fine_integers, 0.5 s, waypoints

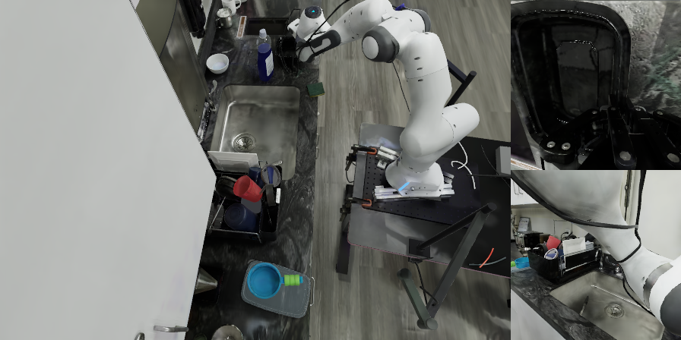R 544 -550 184, 21 -25 -95, -12 95 -28, 12. Camera 352 660 1324, 19 -42 -88, -97 -24 -10
54359,-55035,18439,-2122,29175,-4001,1160

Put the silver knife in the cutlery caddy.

54270,-54987,18396,-1955,29253,-4038,4025
